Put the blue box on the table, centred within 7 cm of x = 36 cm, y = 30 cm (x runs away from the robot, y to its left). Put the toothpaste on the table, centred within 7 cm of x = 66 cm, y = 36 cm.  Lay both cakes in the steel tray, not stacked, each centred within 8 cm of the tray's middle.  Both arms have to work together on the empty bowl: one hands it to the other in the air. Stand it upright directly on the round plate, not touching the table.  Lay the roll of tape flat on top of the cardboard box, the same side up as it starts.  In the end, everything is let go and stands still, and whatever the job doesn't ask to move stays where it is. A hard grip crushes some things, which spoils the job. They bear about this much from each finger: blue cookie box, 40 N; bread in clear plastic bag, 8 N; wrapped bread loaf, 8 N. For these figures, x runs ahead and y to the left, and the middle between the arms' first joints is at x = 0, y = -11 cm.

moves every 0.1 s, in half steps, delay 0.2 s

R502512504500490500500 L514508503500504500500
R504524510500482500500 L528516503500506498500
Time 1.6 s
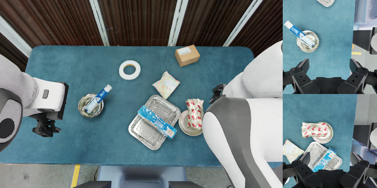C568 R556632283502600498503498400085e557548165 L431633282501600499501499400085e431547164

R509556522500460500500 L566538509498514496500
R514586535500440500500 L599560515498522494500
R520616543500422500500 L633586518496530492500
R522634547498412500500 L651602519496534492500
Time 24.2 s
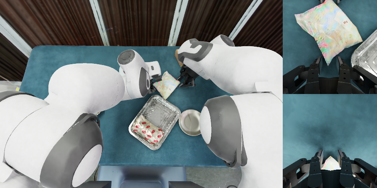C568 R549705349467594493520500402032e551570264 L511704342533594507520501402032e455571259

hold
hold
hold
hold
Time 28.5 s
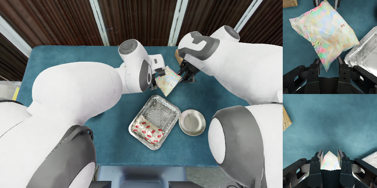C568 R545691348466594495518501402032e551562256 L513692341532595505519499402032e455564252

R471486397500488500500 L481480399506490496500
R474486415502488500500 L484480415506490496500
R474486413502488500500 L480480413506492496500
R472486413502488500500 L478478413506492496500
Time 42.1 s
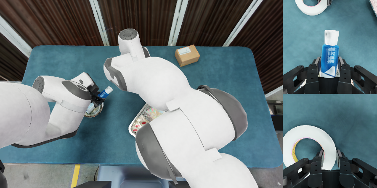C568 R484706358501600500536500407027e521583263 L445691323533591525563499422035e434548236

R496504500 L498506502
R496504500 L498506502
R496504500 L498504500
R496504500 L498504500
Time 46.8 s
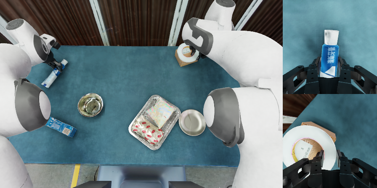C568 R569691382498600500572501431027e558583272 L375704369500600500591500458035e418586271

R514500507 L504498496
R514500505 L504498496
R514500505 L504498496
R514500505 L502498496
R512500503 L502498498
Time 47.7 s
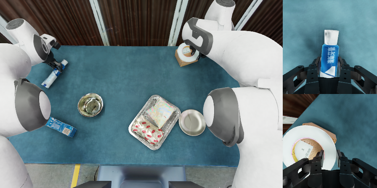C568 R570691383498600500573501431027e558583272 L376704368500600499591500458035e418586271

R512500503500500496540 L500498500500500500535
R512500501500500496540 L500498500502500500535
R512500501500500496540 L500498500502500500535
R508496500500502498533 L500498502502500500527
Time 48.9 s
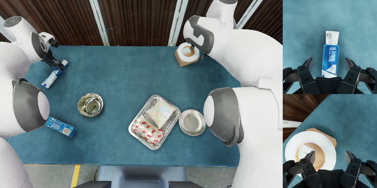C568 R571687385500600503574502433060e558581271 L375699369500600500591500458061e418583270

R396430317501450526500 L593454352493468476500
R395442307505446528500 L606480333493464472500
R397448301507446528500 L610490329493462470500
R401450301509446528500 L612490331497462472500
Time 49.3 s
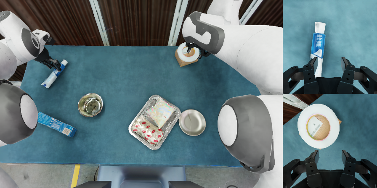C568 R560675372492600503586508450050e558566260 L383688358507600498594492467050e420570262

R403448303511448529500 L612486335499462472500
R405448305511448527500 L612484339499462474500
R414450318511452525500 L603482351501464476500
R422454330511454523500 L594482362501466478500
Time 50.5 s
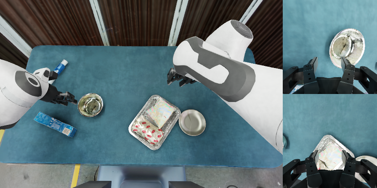C568 R532661326468595499595532503050e555543223 L411687312535594498594465501050e424548234

R495498476 L508496502
R497496482 L506496500
R498496490 L502496500
R498496496
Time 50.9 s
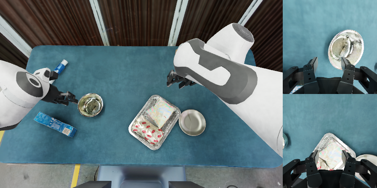C568 R531661324466594499594534503050e555542221 L412687312535594500594465502050e425547233

hold
hold
hold
hold
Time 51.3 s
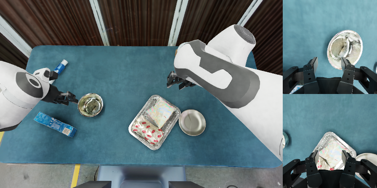C568 R531660323465594499594535503050e555542220 L412687312535594501594465503050e425547232

hold
hold
hold
R500502504
R500502504
R500502504
R500502504
R500502504
R500502504
R500502504
R500500504
R500500504
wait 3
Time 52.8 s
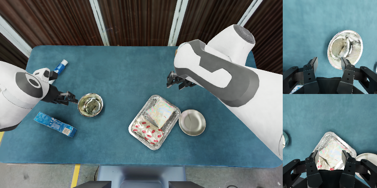C568 R531661323465594499594535503050e555542220 L412687312535594501594465503050e425547232

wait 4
L504514508
L507530514
L515552519
L519570521
L517568517
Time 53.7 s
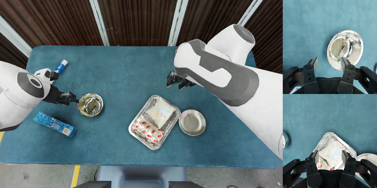C568 R531661323465594499594535503050e555542220 L413688313535594500593465504050e425548234

L513560513
L508548510
L506538510
L502524510
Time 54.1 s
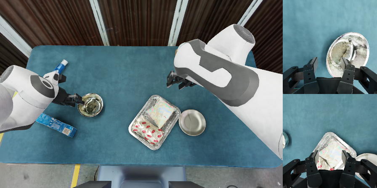C568 R531661323465594499594535503050e555542220 L416698314535594499593465504050e425551241

L500512510
L498504508504504500460
L498498506504504500460
L498496504504504500460
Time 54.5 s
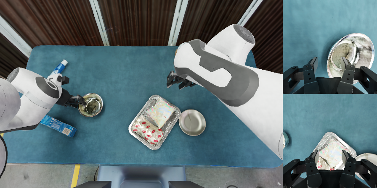C568 R531661323465594499594535503050e555542220 L417702314535594499593465504048e425553244

L498496500504502500463
L498496500504502500473
L498494498504502500483
L498494498504502500493
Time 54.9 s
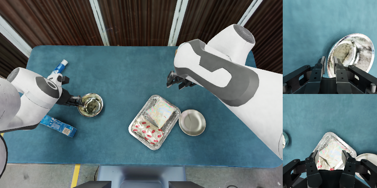C568 R531661323465594499594535503050e555542220 L417702314535594499593465504012e425554244

L498494498504502500494
L498494498504502500494
L498494498
L498494496
L498494496
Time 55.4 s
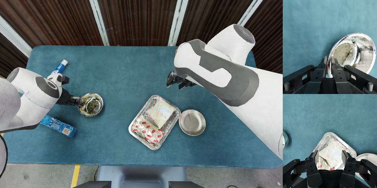C568 R531661323465594499594535503050e555542220 L417701314535594500593465504007e425554244

L500494494
L500494496
L500494496
L500494498
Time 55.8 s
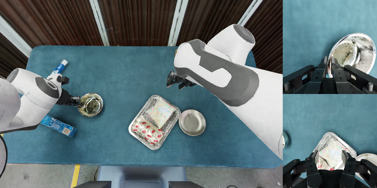C568 R531661323465594499594535503050e555542220 L417702314535594500594465503007e425553244

hold
hold
hold
hold
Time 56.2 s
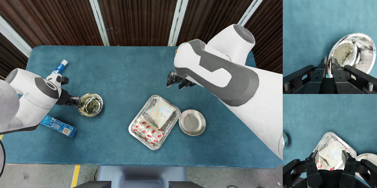C568 R531661323465594499594535503050e555542220 L417701314535594501594465503007e425553243

hold
L500480500
L500456500
L506408500
L512368497
L558360497
L602370499
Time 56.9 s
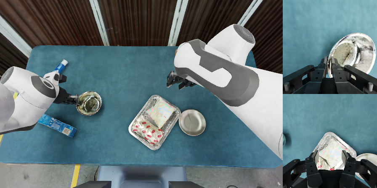C568 R531661323465594499594535503050e555542220 L416695315535593502593465502007e426550239

L648414499494500502494
L676454498492500504494
L686484499492500504494
L682500504492498506494
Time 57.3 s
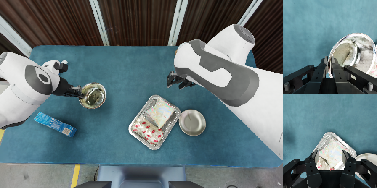C568 R531661323465594499594535503050e555542220 L430677318537593504593463501007e429544226

L676502512496496506494
L673502518496496504494
L673502524498494502494
L677502532498494502494
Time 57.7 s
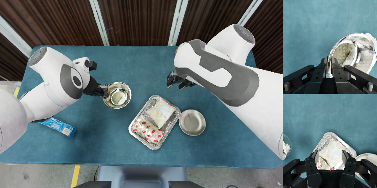C568 R531661323465594499594535503050e555542220 L458675317536593501593464500007e434544224

L670504538498494500494
L662506540496494500494
L626510536496494500494
L593512534496494502494
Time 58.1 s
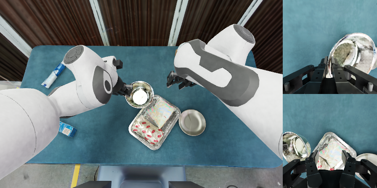C568 R531661323465594499594535503050e555542220 L483673318535594501594465499006e440544226

L553512530496494502494
L527512527498494504494
L513510523498496504494
L509510518
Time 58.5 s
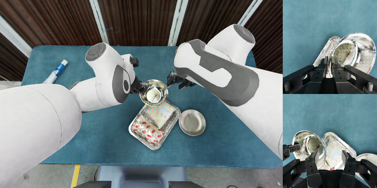C568 R531661323465594499594535503050e555542220 L496673320536593501593464500006e443546229

L509510516
L509508516
L509508514
L508508510
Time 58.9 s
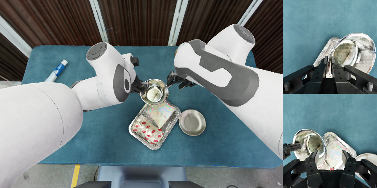C568 R531661323465594499594535503050e555542220 L496673321536593501593464501006e444547230

L506504506
L504502500
hold
L500496496
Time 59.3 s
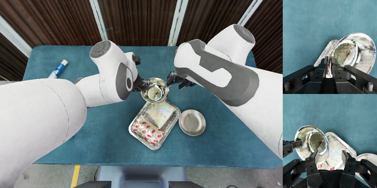C568 R531661323465594499594535503050e555542220 L497675323535594500594465502006e445548232

L498496496
L498496496
L498496496
L498496496
L498496496
L498496496
L498496496
L498496496
L498498496
L498500496
L498500496
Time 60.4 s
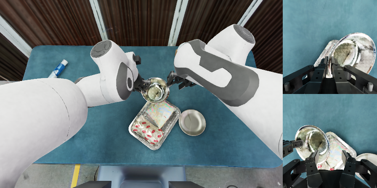C568 R531661323465594499594535503050e555542220 L498674323535594501594465502006e445548233

L498502496
L498502496
R488520505 L498500496
R475540511 L498500496
R469558513
R467572518
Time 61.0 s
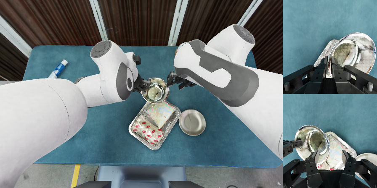C568 R531661323465594499594535503050e555542221 L498674323535594500594465502006e445548232

R469574521
R473568521
R479548521504506502500
R483530519504506504500
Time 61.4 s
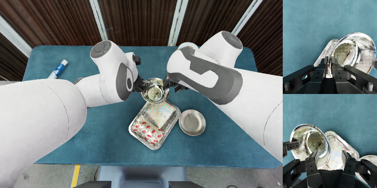C568 R527668322466594497594534504050e554543225 L497674322535594500594465502006e445548232

R487516517504506504460
R489508516504504504460
R489506514506504504460
R491504512506504504463
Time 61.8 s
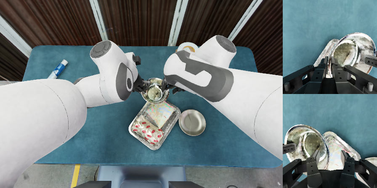C568 R526672322467594496594533504042e554545228 L497674322535594500594465502006e445548232

R492504510506504504473
R492504508506504504482
R496504510506504502491
R498504510504506502494
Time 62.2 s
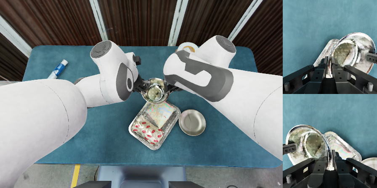C568 R526672322466594496594534504008e554544228 L498674322535594500594465502006e445548232

R497504512504506502494
R497504512504506502494
R497504512504506502494
R497504512504506502494
R500504510504504502494
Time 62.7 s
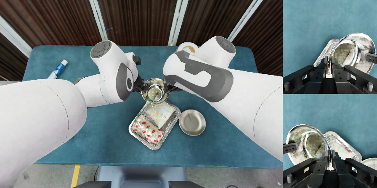C568 R525672322466594497594534504006e554544228 L497674322535594500594465502006e444548232

R504502510
R504502510 L504500500
R506502510 L504500498
R506502510 L504500498
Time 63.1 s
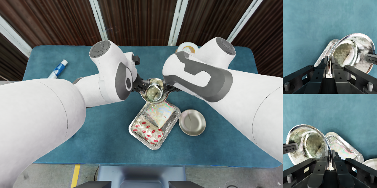C568 R525672322465594498594535503006e554544228 L497674323535594500594465503006e444548232

R506502510 L504500498500500500540
R506502510 L504500498500500500540
R504502508 L504500498500500500540
L502500500500500500532
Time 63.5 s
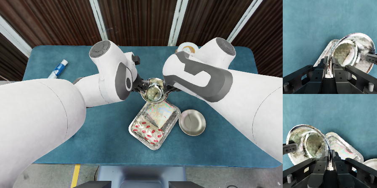C568 R525672322465594499594535503006e554544228 L497674323535594500594465502014e444548232

R494502500 L498502502500498500522
R492500500 L498502502500498500513
R494500500 L490484502
L484466501
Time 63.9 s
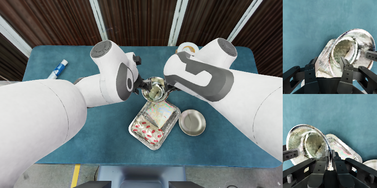C568 R526673323465594500594535502006e554544228 L498674322535594500594465502048e444547232

L462432500
L440404497
R516498493 L408402496
R531500483 L386410493
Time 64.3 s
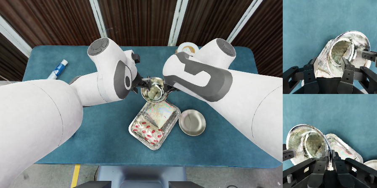C568 R525673323465594500594535503006e554545228 L496669323536593501593464502050e443546229

R568504461 L390440489
R599508437 L407464484
R628508414 L443488483
R643504397 L471500485500506504500
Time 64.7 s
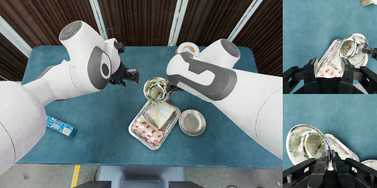C568 R530674322465594500594535503006e555544228 L483656324536593502593464504050e438543220

R645498389 L487506487500506504500
R643494387 L490508492500506502500
R635506388 L492506492500506502500
R631520390 L492504494500506502500
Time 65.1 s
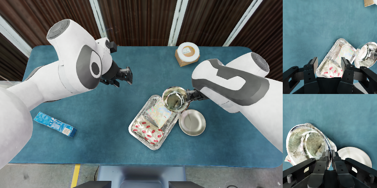C568 R552677312465594499594535503006e559543223 L478655323536593502593464505050e436542218

R598560410 L492504496
R565594429 L494502498
R530598455 L494500498
R509596476 L496500500
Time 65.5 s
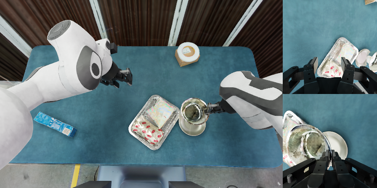C568 R572682299464593501593536502006e562542220 L478655322535594501593465503050e436542218

R501576488
R498556494
R496540500
R496532504
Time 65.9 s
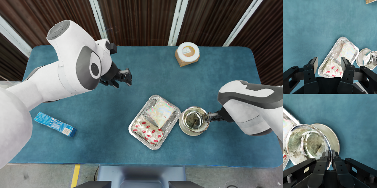C568 R574695294464593499593536503006e566545228 L477655322535594500594465502050e436542218

R498522506
R500514506
R500508506
R500504506
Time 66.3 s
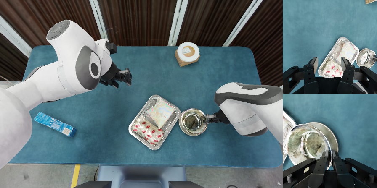C568 R574699293464593499593536503006e567547232 L477655322535594501594465502050e436542218

R500502504
R500502504
R498502504
R498502502
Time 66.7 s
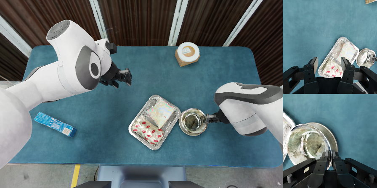C568 R574699294464593499593536503006e567547233 L477655322535594501594465502050e436542218

hold
hold
R502504496
R502504496
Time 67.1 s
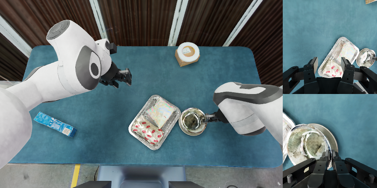C568 R574699294464593499593536503006e566547233 L477655322535594501594465502050e436542218

R502504496
R502504496
R502504496
R502502496
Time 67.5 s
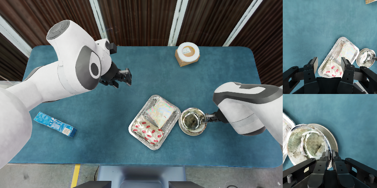C568 R574699295464593500593536503006e566547233 L477655322535594501594465502050e436542218

R502502496
R502502496
R502502496
R502502496
R502502496
R500502496498500498540
R500502496498500498540
R500502496498500498540
R500498498500500500533
R500496500500500500524
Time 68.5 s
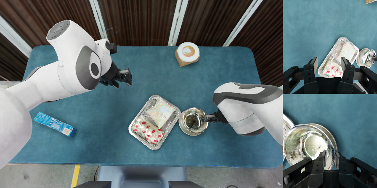C568 R574700294465594499594535503022e566547233 L477655322535594500594465502050e436542218

R500494500500500500515
R506472502500500500506
R514450503
R524408503
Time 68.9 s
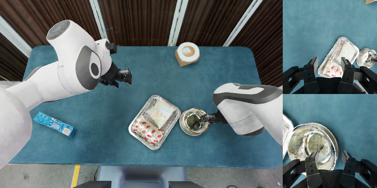C568 R574700294465594499594535503050e566547233 L477655322535594500594465502050e436542218

R528368501
R518362501
R510368498502504506500
R502406494
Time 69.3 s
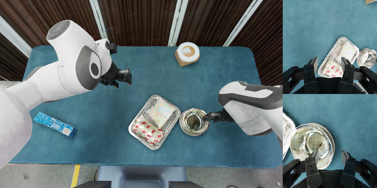C568 R578692295467594499594533504050e565545227 L477655322535594500594465502050e436542218

R496444490
R497472486
R497486484494500504500
R497490484494500504500
